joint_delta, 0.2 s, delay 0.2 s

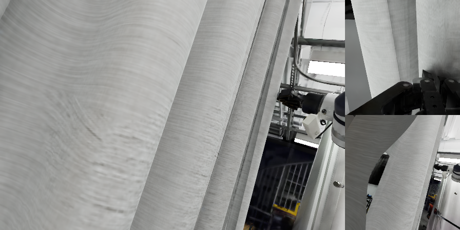R joints 45 -52 -54 -111 -9 174 -30, 509 -339 869, 99 -4 11, 4 100 -1, 7. Camera 231 461 470, 65 -73 20, -74 -54 41

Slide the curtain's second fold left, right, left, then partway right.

R454493525421508500522493
